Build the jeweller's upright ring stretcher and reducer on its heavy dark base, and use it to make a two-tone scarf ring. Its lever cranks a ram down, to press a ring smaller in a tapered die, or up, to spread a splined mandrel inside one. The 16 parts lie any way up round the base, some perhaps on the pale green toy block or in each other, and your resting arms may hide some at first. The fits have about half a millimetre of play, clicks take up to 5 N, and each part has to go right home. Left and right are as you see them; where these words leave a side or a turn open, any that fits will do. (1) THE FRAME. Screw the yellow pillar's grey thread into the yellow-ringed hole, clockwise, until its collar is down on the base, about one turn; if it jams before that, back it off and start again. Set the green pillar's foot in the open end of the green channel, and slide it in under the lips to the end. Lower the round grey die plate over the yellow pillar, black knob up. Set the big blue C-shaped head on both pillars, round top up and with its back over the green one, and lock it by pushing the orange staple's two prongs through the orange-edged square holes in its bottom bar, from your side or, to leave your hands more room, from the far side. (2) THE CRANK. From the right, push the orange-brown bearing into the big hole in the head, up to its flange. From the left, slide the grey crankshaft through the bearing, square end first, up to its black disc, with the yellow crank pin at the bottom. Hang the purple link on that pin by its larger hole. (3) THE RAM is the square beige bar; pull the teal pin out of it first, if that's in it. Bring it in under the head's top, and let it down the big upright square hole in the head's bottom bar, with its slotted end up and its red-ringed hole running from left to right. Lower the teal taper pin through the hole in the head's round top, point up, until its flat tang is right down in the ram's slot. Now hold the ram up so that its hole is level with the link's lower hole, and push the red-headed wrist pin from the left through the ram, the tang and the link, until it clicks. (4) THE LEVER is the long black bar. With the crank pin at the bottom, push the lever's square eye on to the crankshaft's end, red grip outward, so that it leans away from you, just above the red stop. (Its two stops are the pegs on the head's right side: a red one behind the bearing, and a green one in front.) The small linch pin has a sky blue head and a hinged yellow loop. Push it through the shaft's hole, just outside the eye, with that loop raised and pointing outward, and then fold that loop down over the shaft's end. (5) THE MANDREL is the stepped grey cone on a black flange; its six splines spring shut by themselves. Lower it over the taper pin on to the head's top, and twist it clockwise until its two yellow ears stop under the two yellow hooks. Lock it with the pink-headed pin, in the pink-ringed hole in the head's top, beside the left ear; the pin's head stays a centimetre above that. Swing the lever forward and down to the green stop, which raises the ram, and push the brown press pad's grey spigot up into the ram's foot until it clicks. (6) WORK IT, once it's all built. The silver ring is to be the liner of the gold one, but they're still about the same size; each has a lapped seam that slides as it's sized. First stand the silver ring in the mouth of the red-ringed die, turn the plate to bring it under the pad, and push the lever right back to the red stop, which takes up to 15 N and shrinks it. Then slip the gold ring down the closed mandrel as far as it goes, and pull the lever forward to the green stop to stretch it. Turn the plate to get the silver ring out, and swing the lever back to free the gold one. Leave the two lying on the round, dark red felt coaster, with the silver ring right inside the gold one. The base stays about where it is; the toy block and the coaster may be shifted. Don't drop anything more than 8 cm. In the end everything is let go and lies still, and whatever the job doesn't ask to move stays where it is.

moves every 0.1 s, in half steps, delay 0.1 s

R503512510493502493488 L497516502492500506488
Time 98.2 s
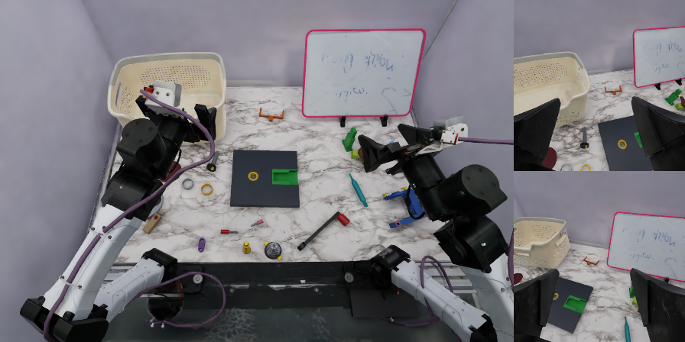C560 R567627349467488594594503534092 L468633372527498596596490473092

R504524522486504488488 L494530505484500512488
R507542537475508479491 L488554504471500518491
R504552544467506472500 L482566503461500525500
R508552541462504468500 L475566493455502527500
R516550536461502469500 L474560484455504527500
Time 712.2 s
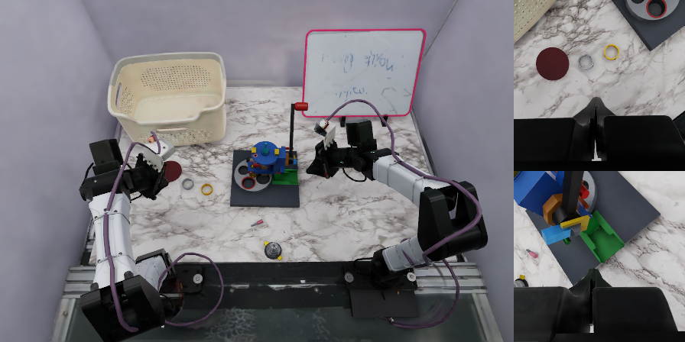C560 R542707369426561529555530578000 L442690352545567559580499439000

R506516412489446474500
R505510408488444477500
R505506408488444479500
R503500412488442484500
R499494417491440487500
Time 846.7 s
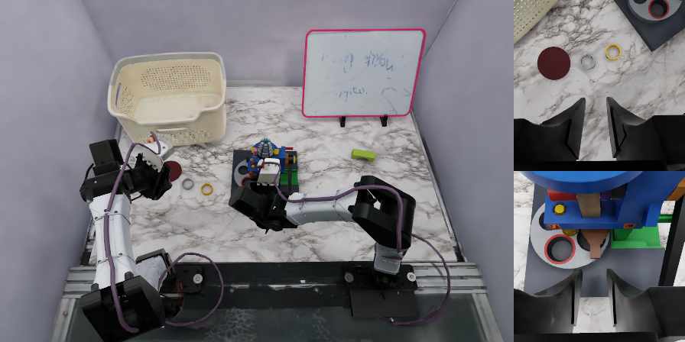C560 R509716360501549587600500499032 L442690352544567559580500440029

R500520527
R500522527
R499522526
R497520520
R496518515
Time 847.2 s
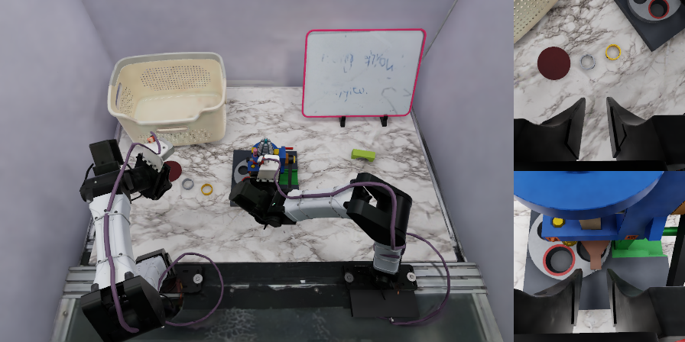C560 R509718364503548588600500497032 L442690352544567559580500440029

R497520512
R497520512
R499522513
R498524511
R498524511
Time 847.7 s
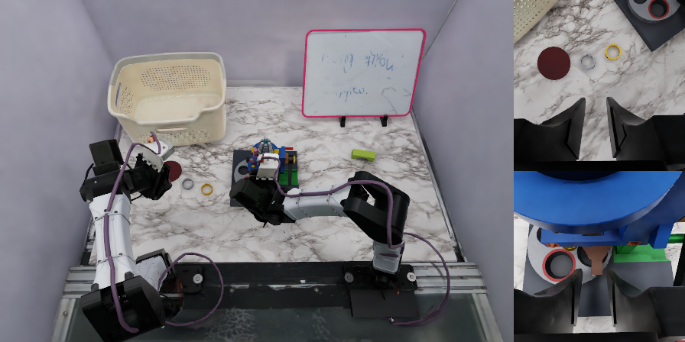C560 R509718366502548588600500498032 L442690352544567559580500440029

R499522508
R500518507
R501516504
R501516504
R501516504
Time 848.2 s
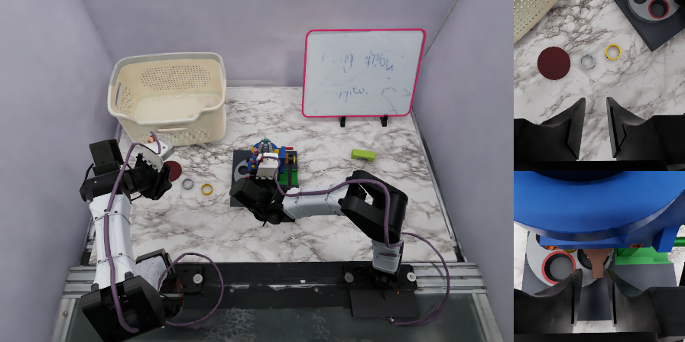C560 R509719367502548588600500498032 L442690352544567559580500440029

R500516503
R501514502
R500510500
R500504500
hold
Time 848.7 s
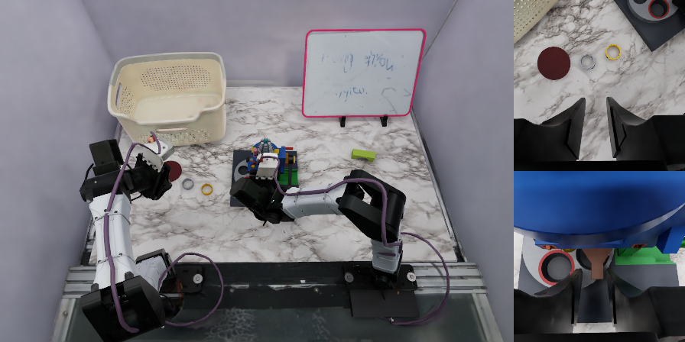C560 R509721367502549587600499498032 L442690352544567559580500440029

hold
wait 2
R502500499501500502495
R502500499501500502495
R502500499501500502490
R503502498500500500490
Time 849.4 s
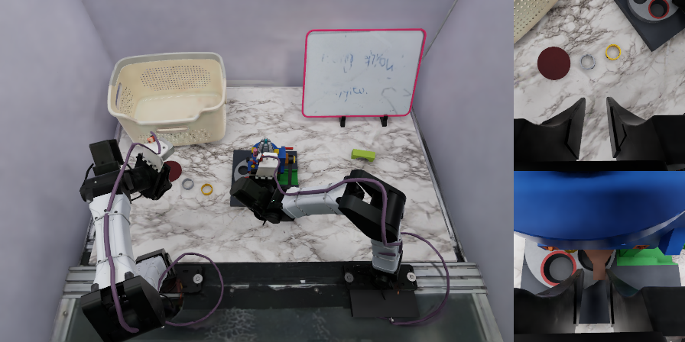C560 R508721367501549587600501499027 L442690352544567559580500440029

R506504498499500498490
R506504498499500498490
R506504498499500498491
R506504498499500498492
R506504498499500498495
